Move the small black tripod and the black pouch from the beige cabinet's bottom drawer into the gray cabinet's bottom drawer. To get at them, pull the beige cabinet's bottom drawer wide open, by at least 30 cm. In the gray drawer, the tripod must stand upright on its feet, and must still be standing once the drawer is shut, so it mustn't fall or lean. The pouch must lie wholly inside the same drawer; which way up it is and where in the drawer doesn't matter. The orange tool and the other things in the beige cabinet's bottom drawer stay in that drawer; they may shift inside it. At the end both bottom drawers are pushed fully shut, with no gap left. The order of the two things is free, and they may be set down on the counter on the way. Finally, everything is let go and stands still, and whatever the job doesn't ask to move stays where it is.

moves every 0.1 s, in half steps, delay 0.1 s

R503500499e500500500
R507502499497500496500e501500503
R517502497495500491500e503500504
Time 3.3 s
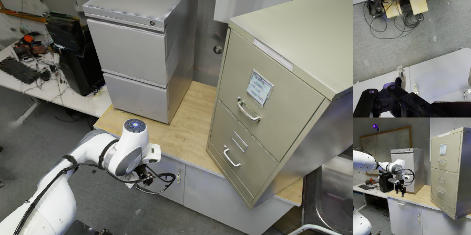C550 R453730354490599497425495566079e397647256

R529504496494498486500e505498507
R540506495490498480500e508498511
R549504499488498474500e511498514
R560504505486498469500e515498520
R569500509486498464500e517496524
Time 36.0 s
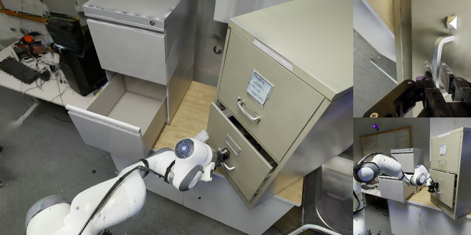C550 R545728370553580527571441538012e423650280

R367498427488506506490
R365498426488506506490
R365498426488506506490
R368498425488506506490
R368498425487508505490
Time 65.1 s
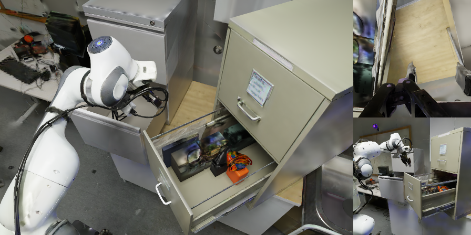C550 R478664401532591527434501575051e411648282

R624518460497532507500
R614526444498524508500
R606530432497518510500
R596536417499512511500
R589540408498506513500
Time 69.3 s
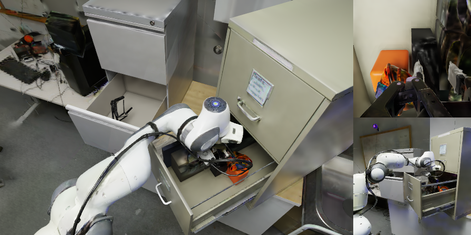C550 R540715373519598510453501588033e431657295

R499532506
R498532508
R498534508
R498536508
R498540508
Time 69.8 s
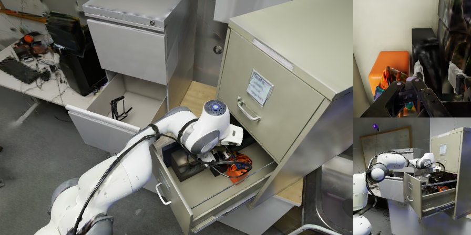C550 R540717373519598510453500588033e431657296

R498542508
R497538510
R496534509
R496528509
R495526511
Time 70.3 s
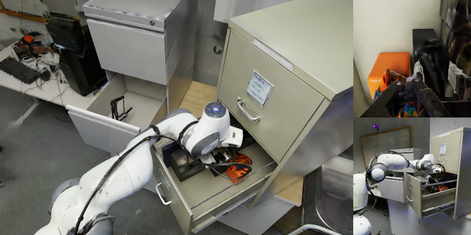C550 R541720373519598510453501588033e431657296

R495524511
R495522511
R496520509
R496516509
R495508506
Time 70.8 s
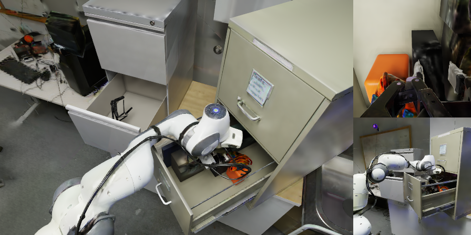C550 R541722374519598510453500588033e431658296

R496506505
R496506505
R496506503
R496506503
R496506503
R496504503
R496504503
R496504503
R496504503
R496504503
R496504503
R496504503499500502467
R496504503499500502467
R497504501499500502469
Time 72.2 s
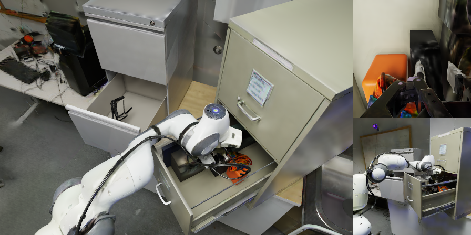C550 R540722375519598511452499588021e431658296

R501506494497502501479
R503504488497502501487
R506504487497502501491
R506504487497502501491
R506504487497502501491
R506504487
R504504487
R504504487
R504504487
R504504487
R503504488
R503502488
R503502488
R503502488
R503502488
R503502488
R503502488
R503502490
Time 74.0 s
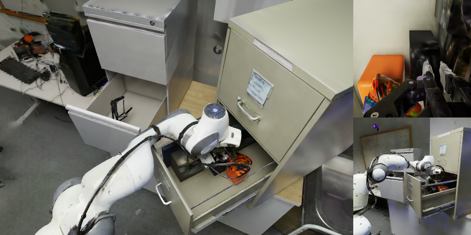C550 R540722375518598511452499588009e432658297

R503500490
R502500492
R502500492
R501500494
R501500494
R500500496
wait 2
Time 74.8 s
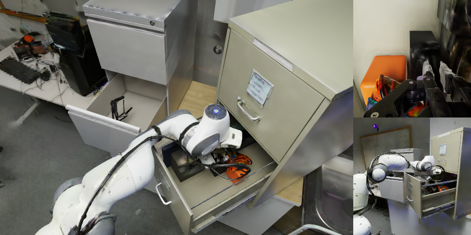C550 R540723374518598510453500588009e431657296

hold
R481482489
R462464477
R446436469501500498491
R435410469504500495491
R434364475512502490491
R437332483516502485491
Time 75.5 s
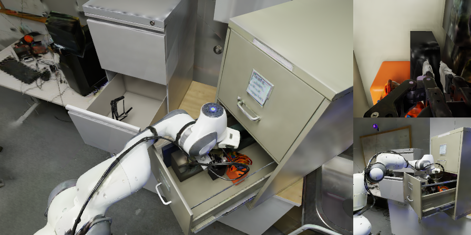C550 R536717369518598506452504588009e428655292

R440312486519502485491
R443308490519500483491
R448308493519500483491
R453308495518500482491
R454308498518502482491
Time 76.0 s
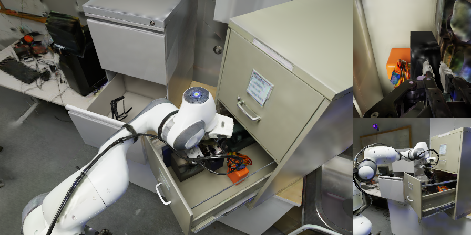C550 R528688364527596512452503588009e421650282

R455308501516502481491
R451320514516498481491
R447332527515496483491
R436360554516490485491
R428382574515486487491
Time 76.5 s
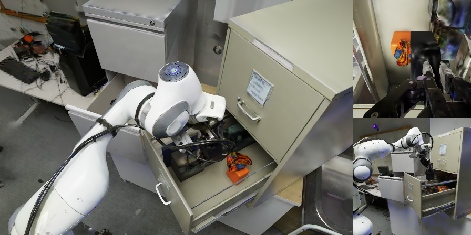C550 R520662365534592517450502587009e418649279

R419414603512482490491
R411434624511478492491
R408450640511474492491
R407458646510474494491
R404462643509472495491
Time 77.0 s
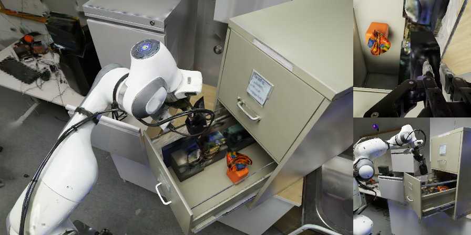C550 R504656384534591524438503579009e417650284

R401464641511472496491
R395470634510470498491
R389474628509468500491
R382482620507466503491
R378486614507464503491
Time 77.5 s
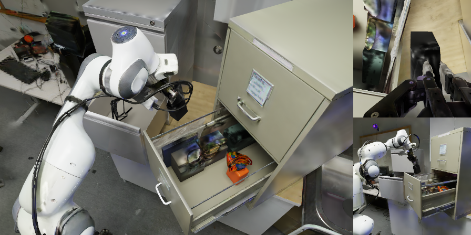C550 R486659406530591528426504567009e416652294

R373496607505464504491
R369502601504462506491
R370510595501464507491
R373516592500464509491
R388530584500468509491
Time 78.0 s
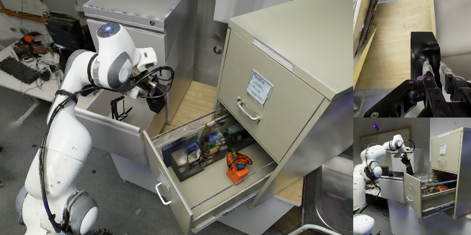C550 R464669423521594527414504551009e414656303

R402540579499472511491
R422558569497478510491
R436570563495482511491
R456586554495486511491
R468600549494488513491
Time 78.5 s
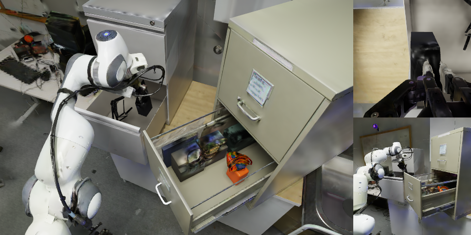C550 R452688433513597519409504542009e414661312

R476608544494492513491
R480612546494494513491
R482566542502494510491
R483518536510494507491
R481478531515494505491
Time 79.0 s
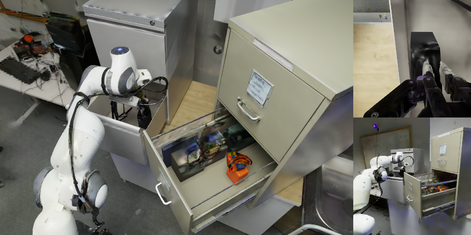C550 R451712436509599507409505540009e415666318

R479454525517494506491
R478450523517494506491
R480450524517494506491
R483456516515496505491
R488470510510498503491
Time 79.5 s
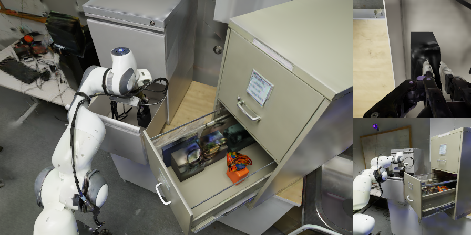C550 R449709439507599512408502539009e415666319

R496488505
R499504502
R501512503
R502512501
R502510501
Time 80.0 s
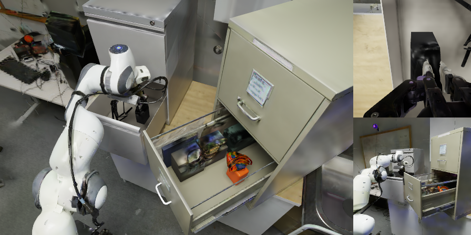C550 R449707439506599514408500538009e415665317

R502506501
R501504503
hold
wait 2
R501530503
R501560503497500501491
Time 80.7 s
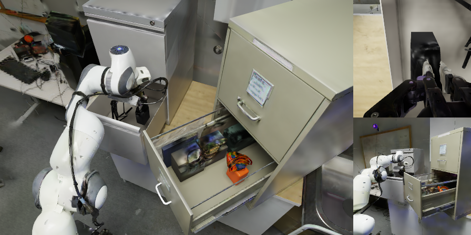C550 R449708440506599514408500538009e415665317

R502572501
R499584497
R499588497
R498578495497500501491
R497574492
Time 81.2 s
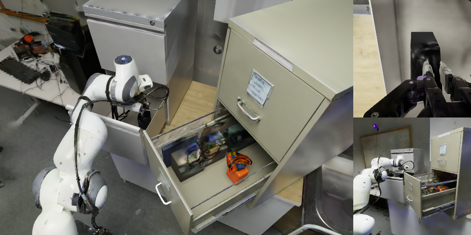C550 R450724441506599513408500538009e415666318

R497566492496500503491
R496558494
R496550494
R497534496
R498526495
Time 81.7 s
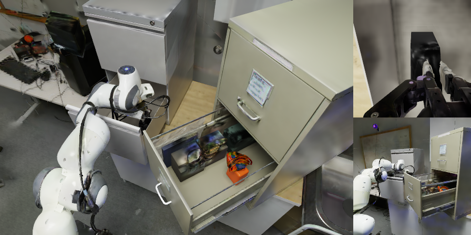C550 R450735441505599511408500538009e415666318

R498522495
R497520496
R497518496
R497516496
R497516496
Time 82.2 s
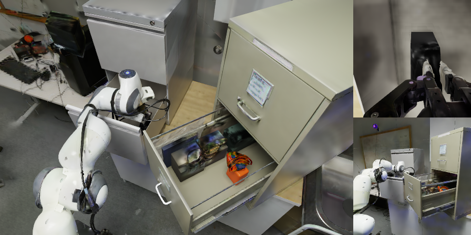C550 R450739441505599511408500538009e415666318

R497518496
R497516496
R497512496
R497506496
R497502496
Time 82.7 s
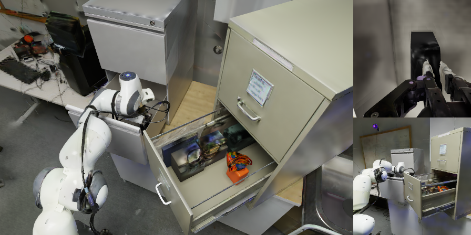C550 R449741441505599511408500538009e415666318

R497502496
R497502496
R497502496
R497502496
R497502496
R497502496
R497502496
R497502496
R497502496
R497502496
R497500496498500499515
R497500496498500499515
R498498495498500499524
R502494496498500499516
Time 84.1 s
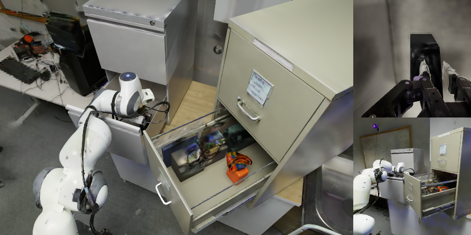C550 R449742441504599511407500538026e415666318

R504456500500500500507
R506420501
R506388501
R505368498
R505348498504500497500
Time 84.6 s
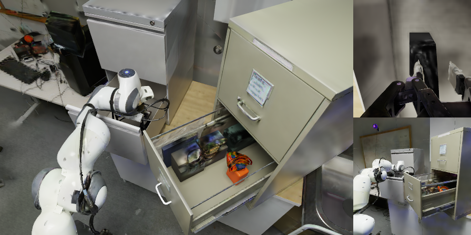C550 R448732440504599512408499538033e415664316

R504336497507500495500
R503324495511500492494
R503318490513500491494
R499324479514502489492
R496334471514502489500
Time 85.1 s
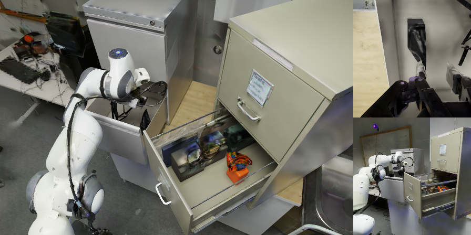C550 R447701439506597522407497537027e413660311

R481370444515502487492
R464400418516504485500
R443440384517504484491
R427468358521506484495
R417488336523506485491
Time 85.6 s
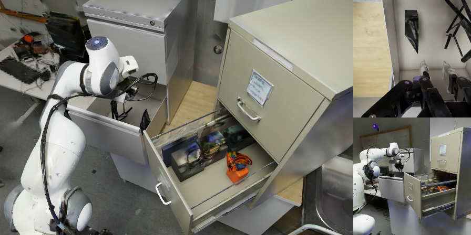C550 R439680429511593535407498536013e409652292

R414506316522506486495
R416530306520506487489
R420548308520506487494
R433566341520506485492
R444566373524504487500
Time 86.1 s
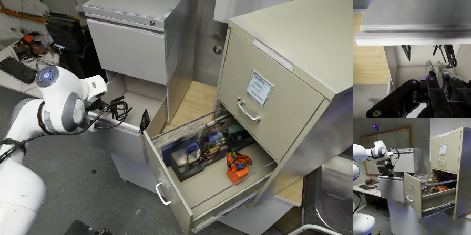C550 R421679400518586547407499536002e401648255

R463588424524504487500
R479610465523504489500
R489630499522506491500
R495638520521506493500
R506608538517504493500
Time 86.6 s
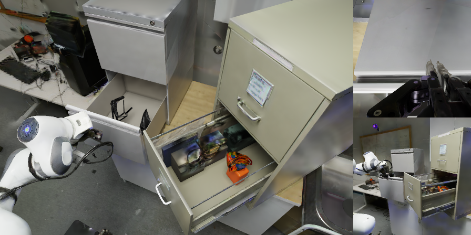C550 R413702392523578558407500536000e397652236

R515572552512504494500
R517526548508504497500
R515498543505504498500
R512482535505504498500
R510476529505504498500
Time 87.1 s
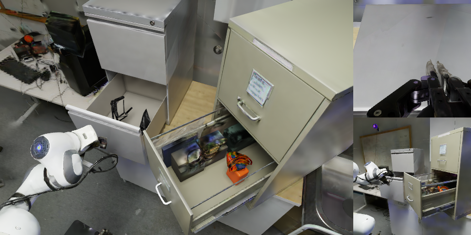C550 R414714395524576561407500537000e395651239

R509474527505504498500
R510474525505504498500
R509478522
R506484519
R502492514
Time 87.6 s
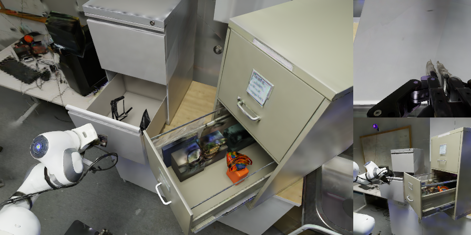C550 R415711397526574562408500538000e395651240

R501498507
hold
hold
R500500496
R500500496
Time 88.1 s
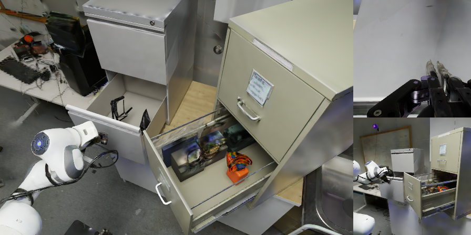C550 R415711399526574562408500538000e395650242

R500500496
R500500496
R500500496
R500500496
R500500496
R500500496
R505500507
R509500518
R514500531
R516500541
R519502558
R521502568
R527504582
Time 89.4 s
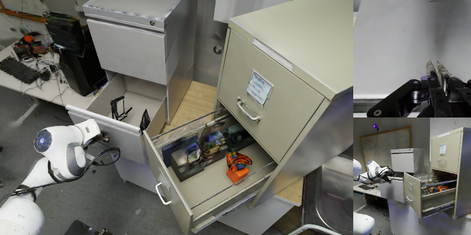C550 R418711403526574562408500539000e396649247

R531504593
R537502607
R544504621
R543504618
R544504624
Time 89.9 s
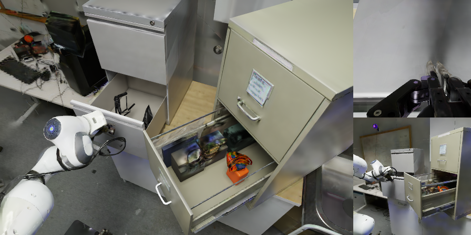C550 R422711414527575561408500540000e398647259

R545504626
R543504618
R545504622
R545504626
R543504618501494498500
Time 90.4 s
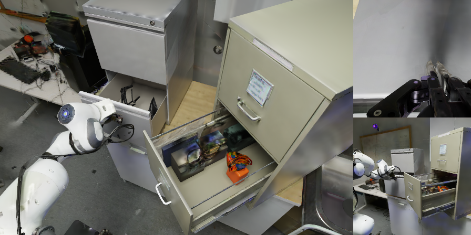C550 R428711428527575561409499541000e402647273

R545504622501494498500
R546504625
R543504614
R542504616
R543504614
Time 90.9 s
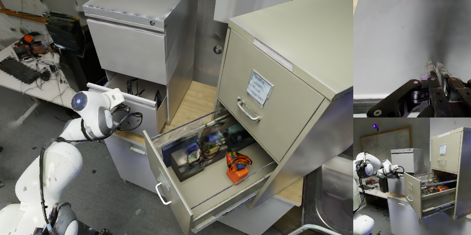C550 R434711444526574562408499540000e407650288

R542504611
R542504611
R538504601
R534504590
R529504578
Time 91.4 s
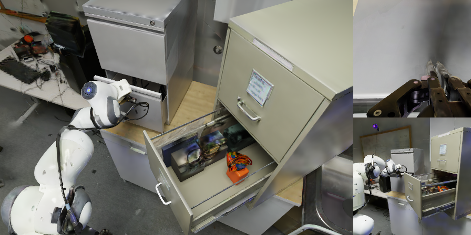C550 R439711457526574562408500540000e410654300

R526504570
R522504564
R522504560
R520504554
R518504549
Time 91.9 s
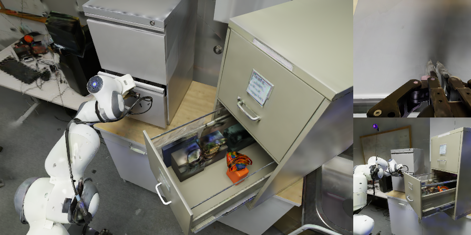C550 R442711465526574562408499540000e412658307

R516504545
R515506543
R514506540
R514506540
R513506537
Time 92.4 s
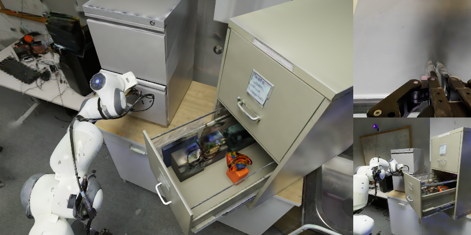C550 R444711469526574562408499540000e414661311

R513506537
R513506537
R511506537
R511506537
R512506535
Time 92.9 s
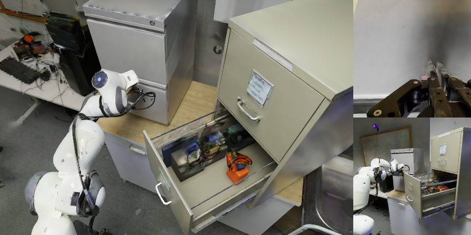C550 R445711471526574562408499540000e414662314

R509506531
R508506529
R507506523
R505506522
R505506522
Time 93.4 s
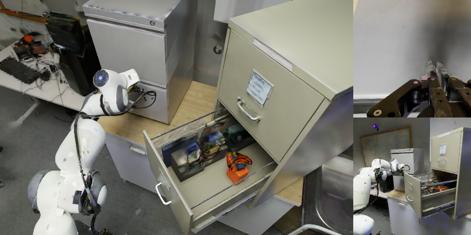C550 R446711473526574562408499540000e415664315

R505506522
R505506522
R505506522
R505506522
R505506522
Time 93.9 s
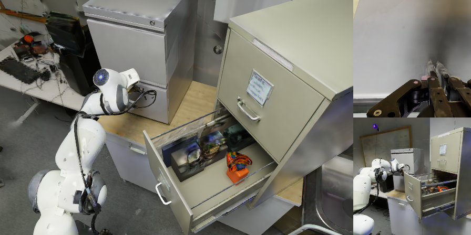C550 R446711473526575561408500539000e414663315

R505506522
R505506522
R505506522
R499492484497498501500
R493478446495498502500
R487462407490498502500
R479452370487498505500
R469442338484506506500
R463440320483512507500
R461438305481520511500
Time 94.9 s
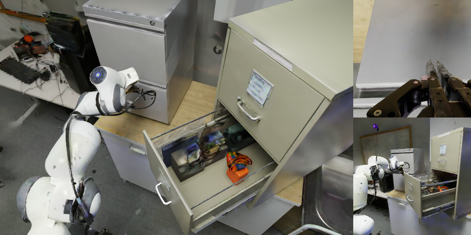C550 R446701458526578557409500542000e412656303

R464438300480528513500
R465436296482532514500
R466436299482536514500
R466436304484536515500
R466438308484538515500
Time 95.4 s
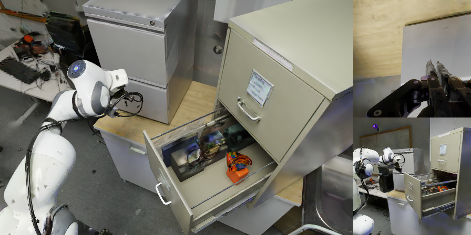C550 R443685427531585543419500559000e405648282

R468442313484538515500
R471446317486536515500
R483464325487534514500
R494478333489532514500
R518506340491530514500
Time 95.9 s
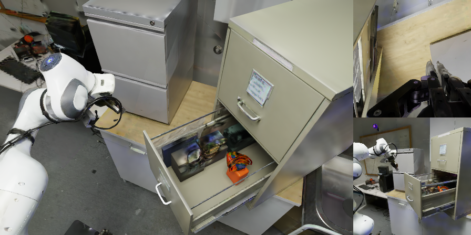C550 R441671396534590528434501575000e400646264

R535528346491528514500
R550550351494524513500
R555564354494522513500
R555570358497520512500
R552570361497520512500
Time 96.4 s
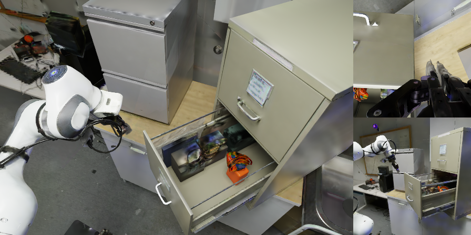C550 R452675372533592519448501585000e397648251

R550564388497512510500
R549556417498506508500
R531542450
R517530475
R503522490
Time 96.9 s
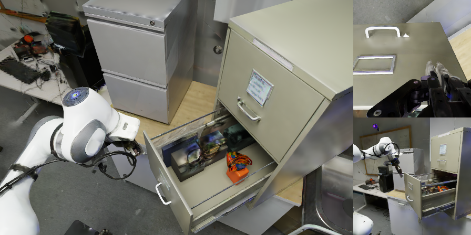C550 R461682358531594514454501589000e395650243

R498516495
R495514496
R495514496
R496512494
R498508495
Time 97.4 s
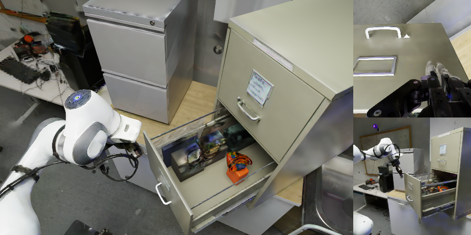C550 R461683358530594515453501588000e395650242

R497504496
hold
hold
hold
R498500504
